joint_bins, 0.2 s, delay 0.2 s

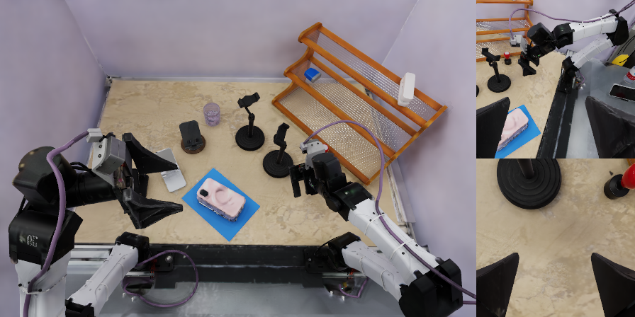R joints 26 50 32 -27 10 4, 235 -217 106, 69 15 -71, 29 -95 7, 88. L joints -13 40 82 -49 64 -5, 65 130 448, 22 -97 -7, -96 -23 18, 89. Camera -152 11 957, 48 -1 -88, 0 -100 1

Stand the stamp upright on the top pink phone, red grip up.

112 149 129 156 129 127 254 128 128 128 128 128 128 254
